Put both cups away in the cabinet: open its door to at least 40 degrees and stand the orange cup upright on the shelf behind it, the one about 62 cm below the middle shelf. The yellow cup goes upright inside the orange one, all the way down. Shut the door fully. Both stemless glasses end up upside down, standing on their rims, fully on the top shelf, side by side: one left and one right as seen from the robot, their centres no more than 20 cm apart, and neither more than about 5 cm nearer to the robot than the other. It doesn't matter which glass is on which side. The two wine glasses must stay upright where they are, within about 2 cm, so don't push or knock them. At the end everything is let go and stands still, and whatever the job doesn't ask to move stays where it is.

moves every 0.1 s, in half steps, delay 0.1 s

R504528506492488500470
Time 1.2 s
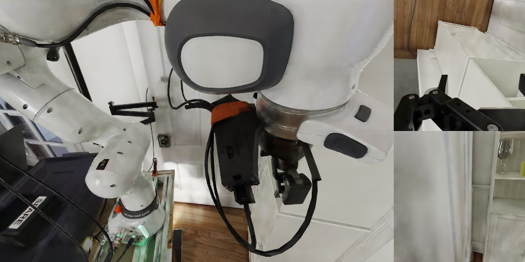C532 R536568307516595527498473596088e411498326

R507554514486476497470
R511580521478464497472
R515594523476458497482
R515598523474456497492
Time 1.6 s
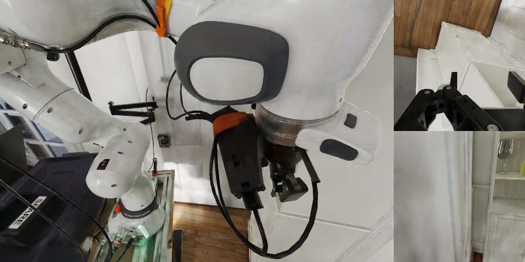C532 R536577310513597522485480597057e412498325

R515596523474456495500
R515594521472456495500
R515592521472456495500
R515592521474454495500
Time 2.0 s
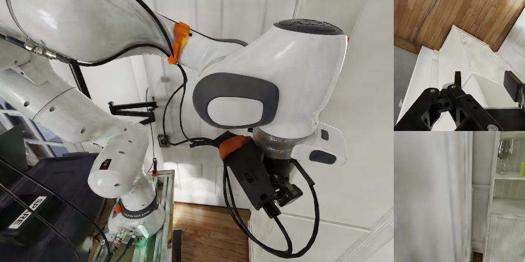C532 R539591313511599511465493593058e417496325

R515592523474454495500
R515594521474454495500
R515594523474454495500
R515594523474454495500
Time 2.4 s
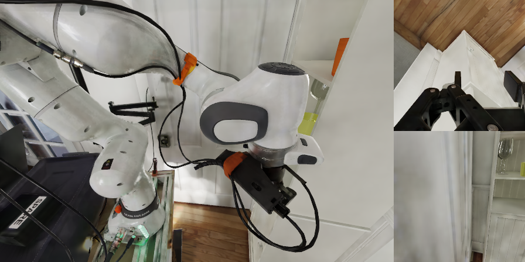C532 R541605317512599501445506583058e424494325

R515594523474454497500
R515594523474454497500
R517594523476454497500
R517594523476454497500
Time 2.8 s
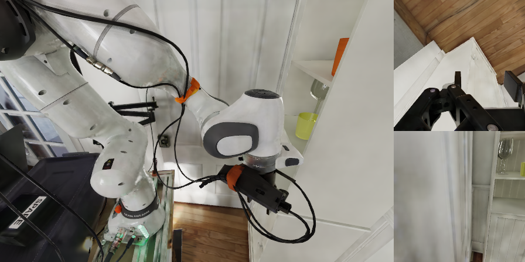C532 R542619320515598491428517567058e434492327

R517594521476454497500
R517596519476456497500
R517596519476458497500
R517598519476460497500
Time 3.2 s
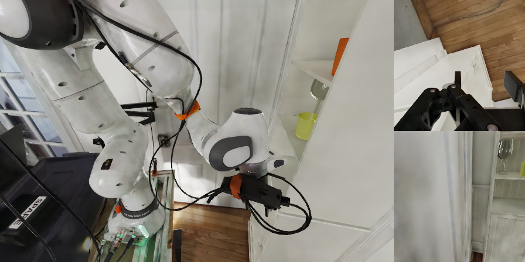C532 R544633324520596481415526545058e449491330

R521598521478460497500
R527598521478462497500
R533600524480462497500
R537602526480462497500
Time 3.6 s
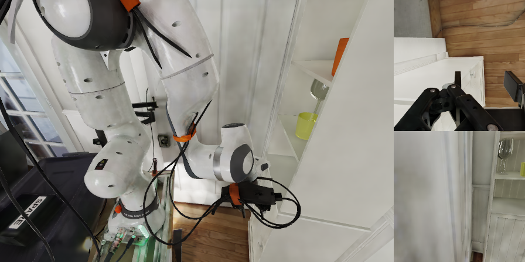C532 R544646327526593473408532521058e467494332

R539602528480460497500
R539602528478460497500
R539602528476460497500
R539600532476460495500
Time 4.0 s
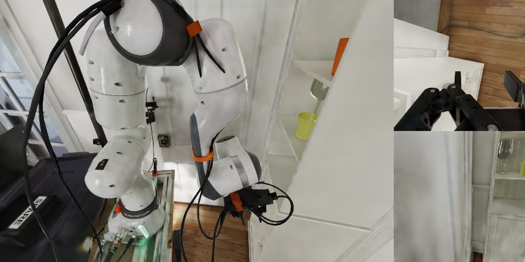C532 R547660330533589469406533497058e484501334

R537600532476460495500
R535600532476458495500
R533602532478458495500
R531602531478458495500
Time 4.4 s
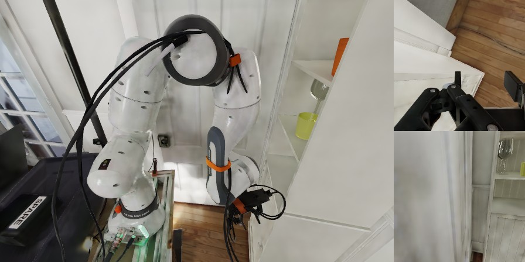C532 R550674334541585466410533472058e498511339

R529602531478460495500
R529602531478460495500
R526604533478458495500
R526604533478458495500
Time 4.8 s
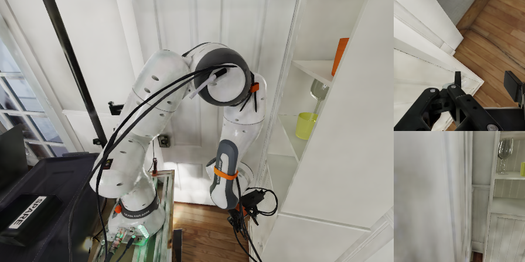C532 R552688338550580466419529450058e509523344

R524604533476456495500
R524604533476456495500
R525604531474456497500
R525604529474456497500
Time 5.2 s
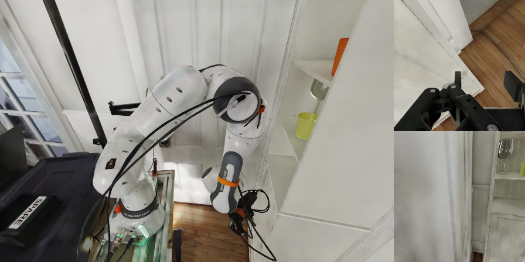C532 R555702342559574469432524431058e516537351

R525604527474456497500
R525604525474454497500
R525604523474454497500
R519578517480468497500
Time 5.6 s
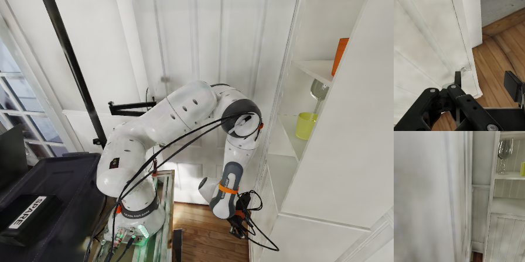C532 R557715347566570473449516415058e520552357

R519572515482470497500e500582546
R519564515482472497500
R519558515482472497500
R515544513486478497500
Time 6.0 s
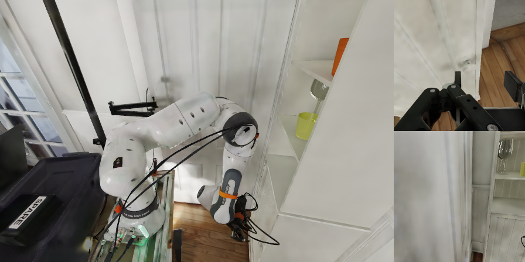C532 R559725349570567477461509408058e521563363

R512540511488480497500
R512536509490482500500
R512532507492484500500
R512528507492484498500e489536525
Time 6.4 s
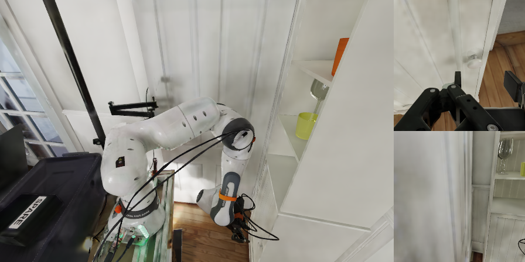C532 R560730350572566479469504405058e520570366

R510526504492486498500e489534529
R508526506492486498500
R506526508492486498500
R506524508494488500500
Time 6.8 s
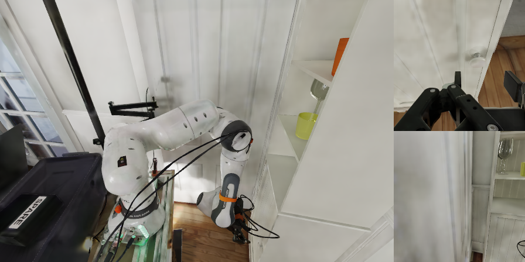C532 R560733351574565481474502404058e519573368

R506518504494490500500
R506512500496494500500e493516514
R506506498
R504504498
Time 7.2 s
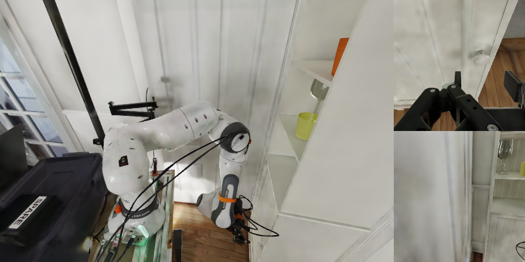C532 R561735352574564482476500403058e518575370

R502504500
R500504500
R500504500
R498504500
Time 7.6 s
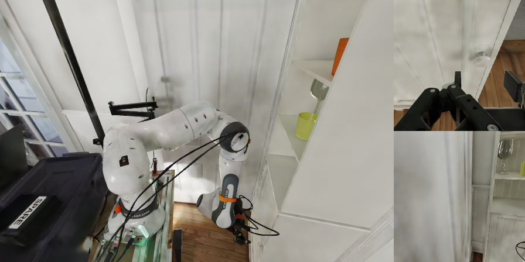C532 R561735352575564482477500403058e518575371

hold
hold
hold
hold
